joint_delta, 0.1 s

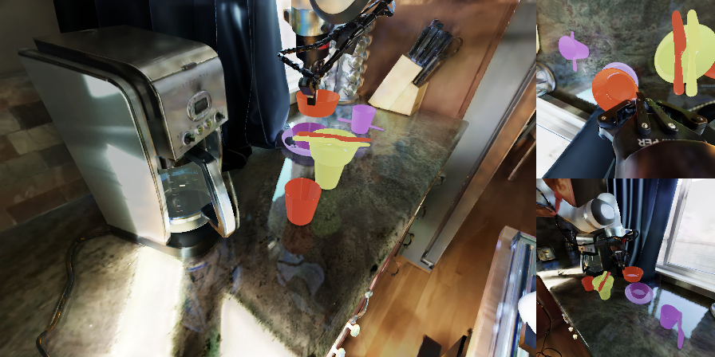R joints -5 9 6 -110 -17 122 -9, 611 -39 187, 6 -23 -97, -31 92 -24, 2. Camera 242 518 426, 55 -58 -60, -73 -68 0

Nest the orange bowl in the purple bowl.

R487546490521493542479498
